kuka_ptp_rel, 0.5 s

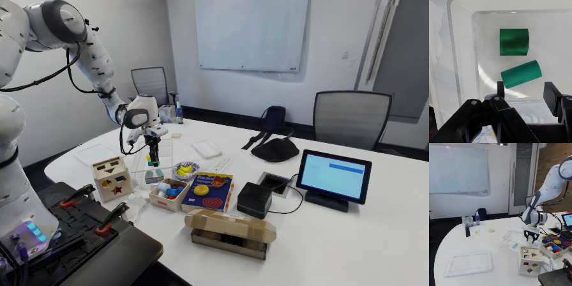R joints 26 46 -12 -116 28 159 39, 552 109 99, -1 2 -100, 77 64 0, 49. Camera -60 -638 660, 75 48 -45, 52 -85 -4

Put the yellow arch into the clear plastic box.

PTP_REL {A1 -1.38, A2 0.74, A3 -4.31, A4 7.23, A5 -2.87, A6 -5.86, A7 0.56}
GRIP(39.5)
